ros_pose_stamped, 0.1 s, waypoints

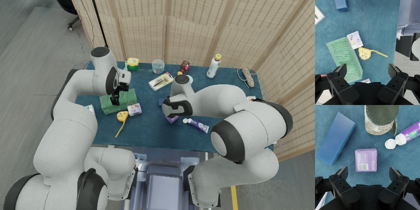R 380 -58 127, 0 0 -100, -72 -69 0, 85. L 338 258 318, 1 -3 -100, -100 -2 -1, 85. Camera -113 26 1106, 47 3 -88, 8 -100 1
right_pose: {position: {x: 0.3801, y: -0.0578, z: 0.1268}, orientation: {x: -0.919, y: 0.394, z: 0.002, w: 0.000}}
right_gripper: {position: 0.0849}
left_pose: {position: {x: 0.3380, y: 0.2583, z: 0.3184}, orientation: {x: 0.714, y: -0.700, z: 0.011, w: 0.007}}
left_gripper: {position: 0.0849}

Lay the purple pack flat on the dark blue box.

right_pose: {position: {x: 0.3822, y: -0.0510, z: 0.1185}, orientation: {x: -0.923, y: 0.386, z: 0.002, w: 0.001}}
